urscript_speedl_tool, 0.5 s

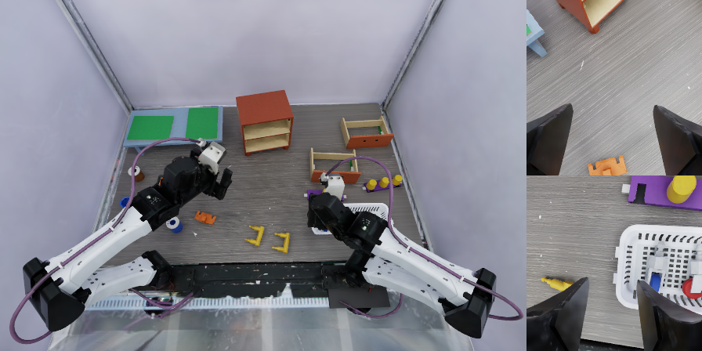R 159 805 336, -16 69 71, 99 12 10, 42. L -140 707 423, 46 44 77, 82 10 -56, 75. Camera 929, -1 86 51, 100 1 0

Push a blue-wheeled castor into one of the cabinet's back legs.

speedl(in_tool([-0.058, 0.059, 0.032, -0.19, -0.09, -0.03]), a=5) # right
rq_move(138) # right
speedl(in_tool([-0.005, -0.001, 0.071, 0.13, 0.09, 0.47]), a=5) # left
rq_move(78) # left
